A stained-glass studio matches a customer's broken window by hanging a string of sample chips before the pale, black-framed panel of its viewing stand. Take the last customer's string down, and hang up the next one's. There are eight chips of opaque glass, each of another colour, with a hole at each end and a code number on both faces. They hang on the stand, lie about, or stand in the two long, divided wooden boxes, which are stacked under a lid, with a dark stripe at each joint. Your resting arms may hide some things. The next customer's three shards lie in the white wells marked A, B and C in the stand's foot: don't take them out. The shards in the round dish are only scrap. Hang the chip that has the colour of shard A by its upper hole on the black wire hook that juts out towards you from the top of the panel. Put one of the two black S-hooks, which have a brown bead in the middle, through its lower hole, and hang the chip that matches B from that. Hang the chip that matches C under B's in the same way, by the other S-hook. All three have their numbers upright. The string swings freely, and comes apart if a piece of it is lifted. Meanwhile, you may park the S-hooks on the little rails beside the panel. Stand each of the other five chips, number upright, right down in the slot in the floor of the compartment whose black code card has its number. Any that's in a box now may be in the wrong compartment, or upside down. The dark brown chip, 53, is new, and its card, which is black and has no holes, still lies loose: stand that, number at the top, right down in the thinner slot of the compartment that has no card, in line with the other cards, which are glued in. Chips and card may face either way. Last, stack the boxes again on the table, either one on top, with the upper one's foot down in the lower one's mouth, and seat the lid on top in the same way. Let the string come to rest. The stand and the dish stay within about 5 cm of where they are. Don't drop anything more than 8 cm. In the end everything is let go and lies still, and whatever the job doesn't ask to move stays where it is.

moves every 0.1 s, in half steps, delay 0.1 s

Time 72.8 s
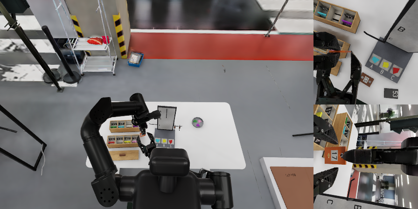C556 R476793387463517591593500538060e581771296 L477786384498600504539504408005e432672346

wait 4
R505498488
R511494475
R519498463497494495500 L496502510
R526504459494490489500 L492504522
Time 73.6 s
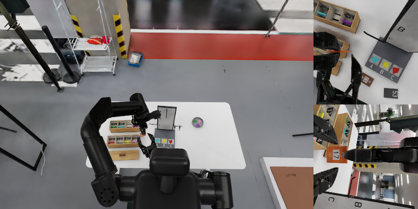C556 R479793383462519591592499539060e585770295 L477786385498600503539504408005e430672346

R534512474492484482500 L464506511501506498497
R534518485488478477500 L439508494501512496497
R527506500493484483500 L449506485498508496497
R520498504496488489500 L452506485498508496497
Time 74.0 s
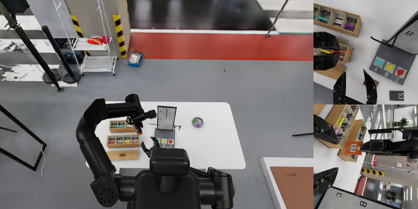C556 R485796379455531584586490550060e595767297 L469787386500600504534504406005e423673342

R518508497492484485500 L441506486498512496497
R528512501493484481500 L424508481498514496497
R518498507498490490500 L454504486498508496497
R514502502496490489500 L455504485498508496497
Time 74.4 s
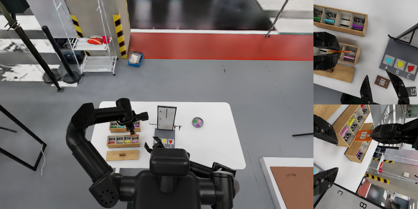C556 R489799379451539578580485558060e602763301 L458788383503600503526502403005e412673335

R520510496493484486500 L442504487498514496497
R527508500493482483500 L425508480498512496497
R520502504496490489500 L454506486500506497497
R516498503498490490500 L454506486498506496497
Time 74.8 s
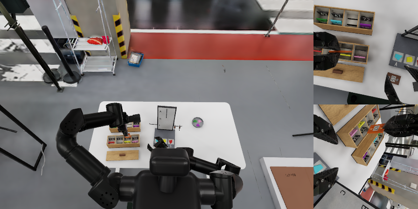C556 R493801377447549569571480568060e607758306 L446788381506600503517502401005e402675326

R520510496495484485500 L442506487498514496497
R530512499495482482500 L424508481497512495497
R517502502498490490500 L455506485498506496497
R523506498495486485500 L465518491500504497497
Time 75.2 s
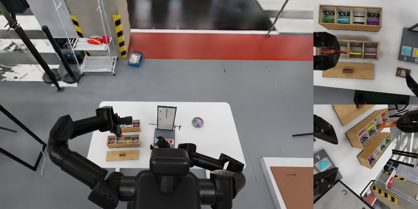C556 R497803377446556563563477574060e610753310 L435789379509600501510500401005e396677320

R530516489490476478500 L464530493500508497497
R544514498491472474500 L469524489
R545516494492472472500 L487510494
R546514493492472472500 Le491512492
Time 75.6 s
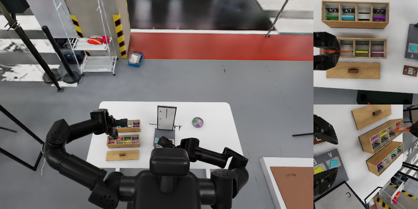C556 R504808374447570548543474586060e613746316 L431793378510599501507500400005e393679316

R545514491492472472500 Le491514492
R546514493492472472500 L503502497
R545514488492472472500
R550514488494474471500
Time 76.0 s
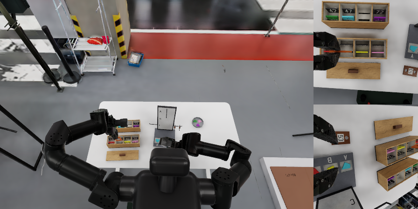C556 R513812370453583532520475595060e615737323 L431793378510599501507500400005e393680316

R550514485492474472500
R547512483491472471500
R550512482491472471500
R547512483491472471500e488456532
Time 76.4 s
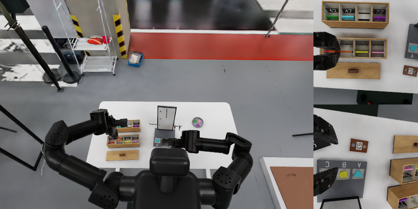C556 R524815365468593516493481598060e614727331 L431793378510599501507500400005e393681316

R548512481490474472500
R527506487493484483500
R525504493495486488500 Le495510496
R525506487492486485500 Le495510496
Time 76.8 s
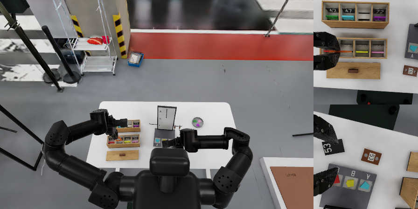C556 R530817362477597507480488597060e612721335 L431793378510600501506500400005e392681315

R526506491493486483500
R519504493496488489500
R517504493497490492500
R515504492497492492500
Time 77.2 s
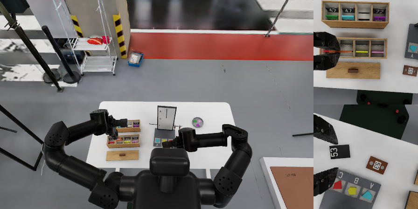C556 R535818360486599501471495595060e610716338 L431793378510599501507500400005e392682315

R512502495497492492500
R512502495495492493500
R512502495495492493500
R510502498497496495500
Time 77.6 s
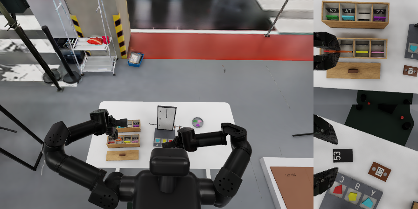C556 R537819358491600497466500594060e609714339 L431793378510599501507500400005e392682315

hold
hold
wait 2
R497518500501498498491 L499502502500502500496
R496536499501498498491 L496502502502504501496
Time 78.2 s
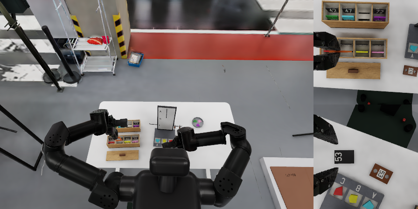C556 R537821359492600498465499594056e608715340 L431793378510600501506500400005e392682315

R495548493500498500493 L496506502
R495548493 L498508499
R497540495 L498514496
R498532496 L495520496
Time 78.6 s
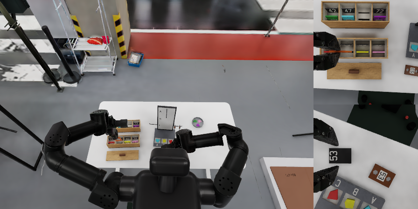C556 R536829358492600498464499593052e606719340 L430795378510600501505501400005e392683316

R500522497 L495528496
R500514497 L495534496
R498506499 L497522497
R498504499 L503518500
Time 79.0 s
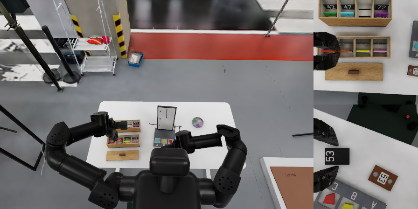C556 R536831358492600498465499594052e605720340 L430800377510600501505501400005e392684317

R498506499 L505518504
R498506499 L504514501
R500504497 L502508501
L502508504
